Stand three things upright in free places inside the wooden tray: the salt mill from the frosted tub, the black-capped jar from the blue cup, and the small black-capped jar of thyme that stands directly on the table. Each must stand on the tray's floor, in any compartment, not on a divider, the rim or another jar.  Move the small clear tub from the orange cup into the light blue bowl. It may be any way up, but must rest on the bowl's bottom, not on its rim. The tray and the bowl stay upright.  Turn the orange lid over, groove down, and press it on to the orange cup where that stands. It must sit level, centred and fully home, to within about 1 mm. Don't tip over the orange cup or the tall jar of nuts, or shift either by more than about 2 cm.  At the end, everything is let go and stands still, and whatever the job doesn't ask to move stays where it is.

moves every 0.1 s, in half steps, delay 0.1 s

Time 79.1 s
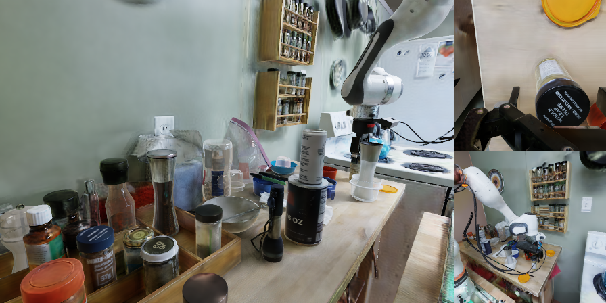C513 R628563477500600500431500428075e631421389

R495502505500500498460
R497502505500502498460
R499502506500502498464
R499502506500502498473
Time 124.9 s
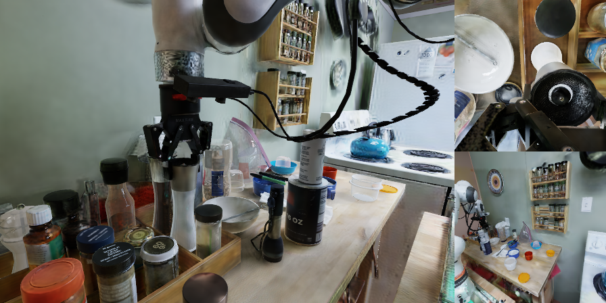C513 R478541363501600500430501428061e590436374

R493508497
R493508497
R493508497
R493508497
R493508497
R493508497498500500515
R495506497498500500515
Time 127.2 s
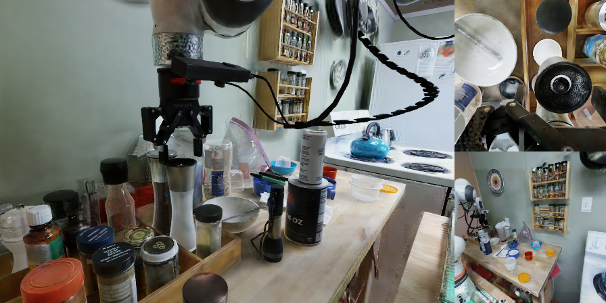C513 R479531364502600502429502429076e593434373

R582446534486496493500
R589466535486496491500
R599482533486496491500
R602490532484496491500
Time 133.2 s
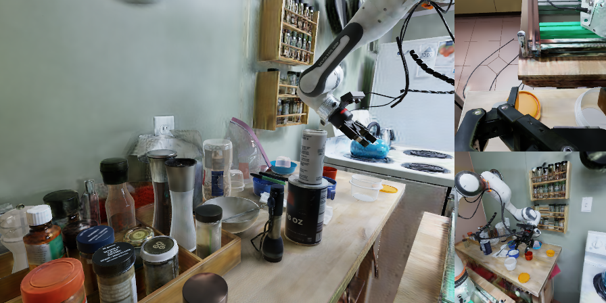C513 R629541455559557443429503429087e623432405

R534570548489496498500
R529586543489496498500
R522602538492496500500
R517606533495496503500
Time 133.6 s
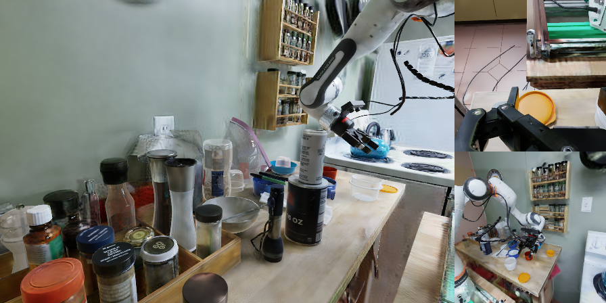C513 R634549459561553441429503430087e620438412

R515608523497494505500
R513600516497496507500
R513588512499496506500
R510574510499498506500
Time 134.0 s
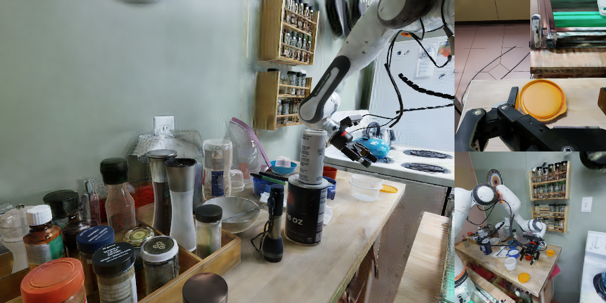C513 R636562459562551440430502429087e618444417

R510564508501498506500
R510556508501498506500
R509550506503498505500
R509546504503500505500
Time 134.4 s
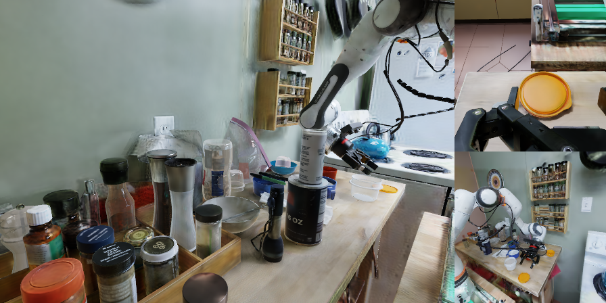C513 R637567459562551440430501428087e617447419

R511546502503500505500
R509540502
R512540498
R513538495
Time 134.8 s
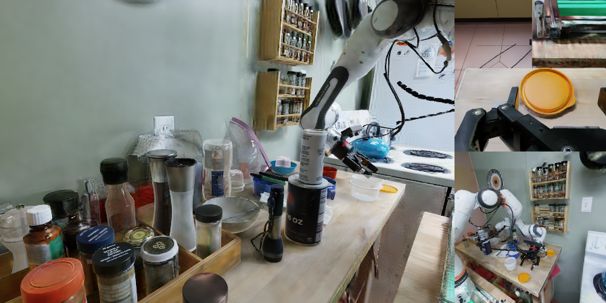C513 R638569459562551440430501428087e617448420

R513536495
R511532496
R507528496
R506528499
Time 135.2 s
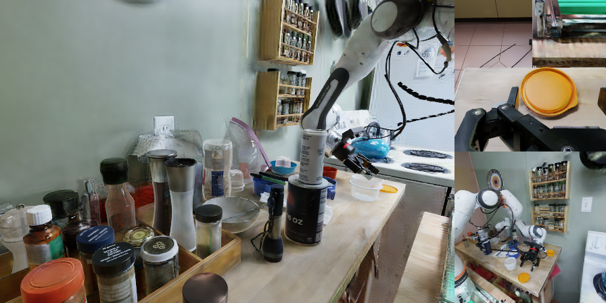C513 R639570458562551440430501428087e618449421

R506526499
R505522497
R505514497
R502508500
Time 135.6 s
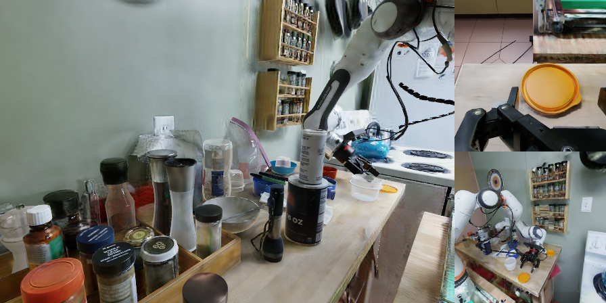C513 R640573458561553441430501428087e618449421

hold
R496500501
R496498501
R496498501
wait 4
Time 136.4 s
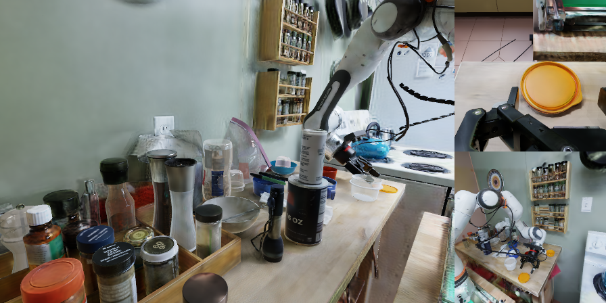C513 R640574458561553441430500428087e618449421

R505506497
R509512494
R516524487
R521532482
R520534480
R520526478
R518518480
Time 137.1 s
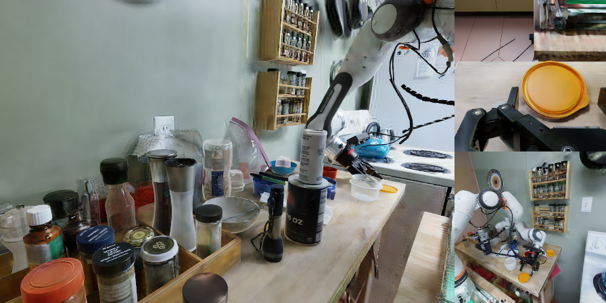C513 R643578456561553441430500428087e619450422

R517512482
R517508482
R517506482
R519504482
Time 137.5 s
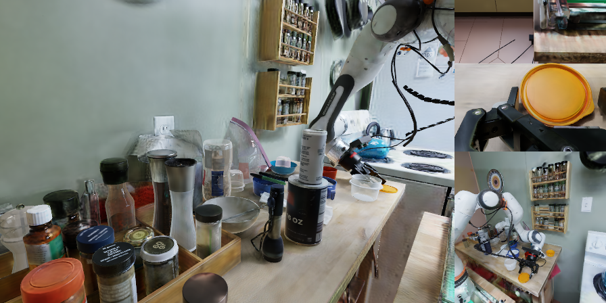C513 R644580454561553441430500428087e619450422

R517500484
R512498487
R510498490
R509498492
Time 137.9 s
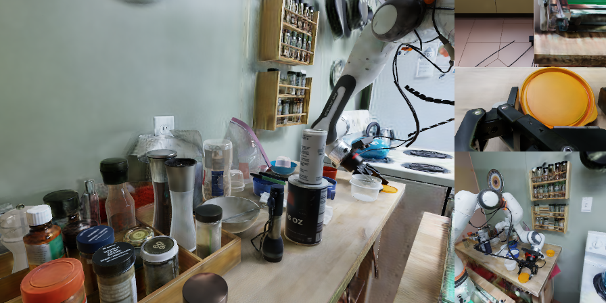C513 R646580453561552441430500428087e620449422

R507498493
R507498493
R505498495
hold
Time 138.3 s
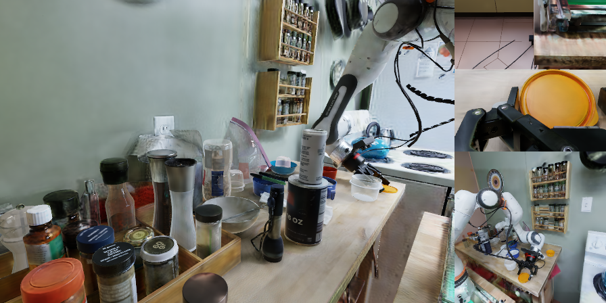C513 R646580452561553441430500428087e620449422

hold
hold
R496498503
R496498503
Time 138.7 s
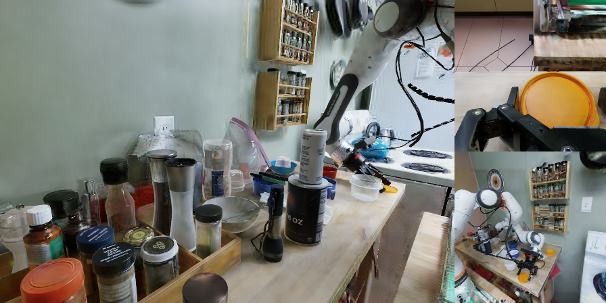C513 R647580452561553441430500428087e620448421

R496498503
hold
hold
hold
hold
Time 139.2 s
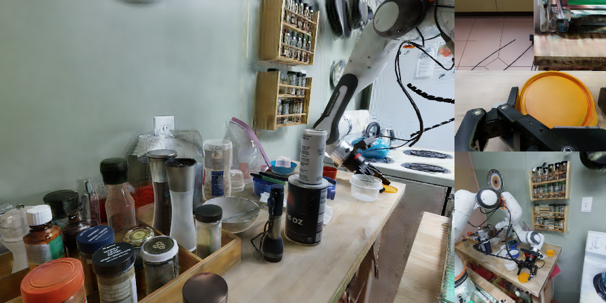C513 R646580452561553441431500428087e620448421

hold
R500500502498500500468
R500500502498500500468
R498500502498500500471
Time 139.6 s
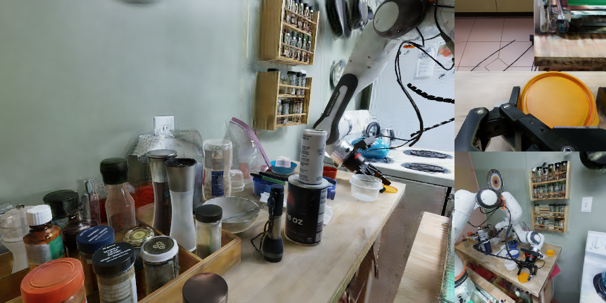C513 R647579452561553441431501428079e620448421

R500502500498500500476
R500504500498500500476
R500504500498500500476
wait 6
R500482502
R500462502
R500418500
R500378500
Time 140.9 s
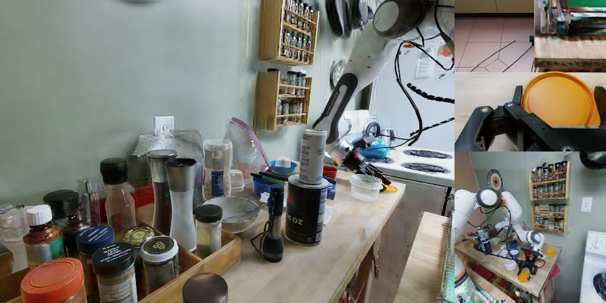C513 R647577452561552441431500428079e620446420

R500370498
R499378496
R502416491
R505450483
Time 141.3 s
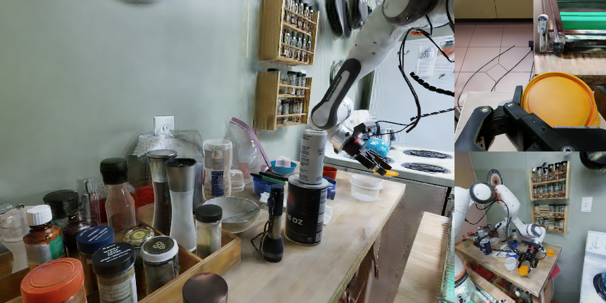C513 R646563454561552440430500429079e622441416

R508476478
R508488478
R508490480
R507488484
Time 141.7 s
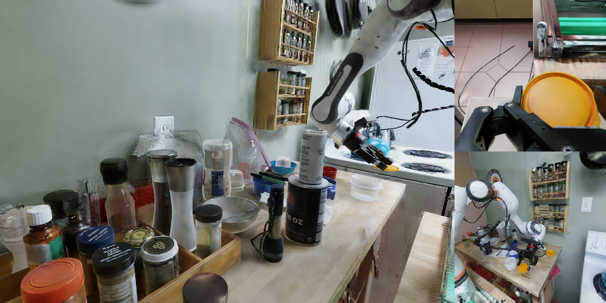C513 R646560454561552440430500429079e623438413

R506488489
R503488493
R502490498
R500496500
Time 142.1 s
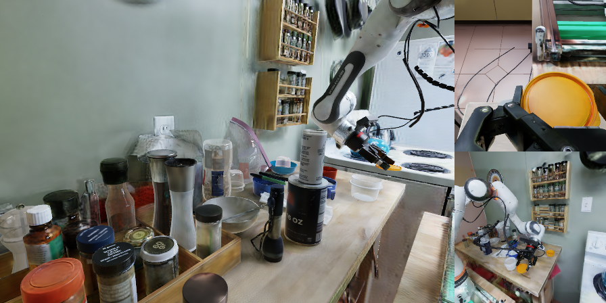C513 R646558452561552440430500428079e623437412

hold
R500506502
R501508504
R501508504
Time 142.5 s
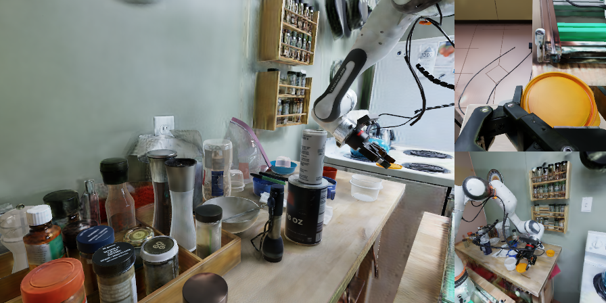C513 R646558452561552441431500428079e623436411

R501506504
R499504504
R498504502
R498504502
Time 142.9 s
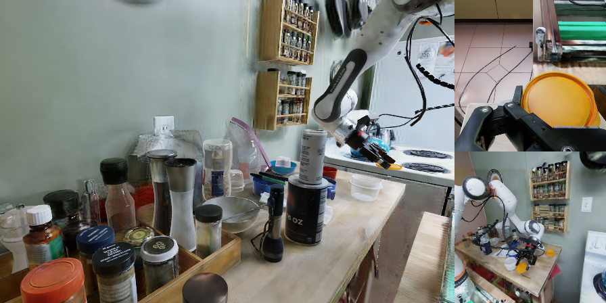C513 R647558452561553441431500428079e623436411

R498504502
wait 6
R499498504
R499498504529524474490
R498498502554548446490
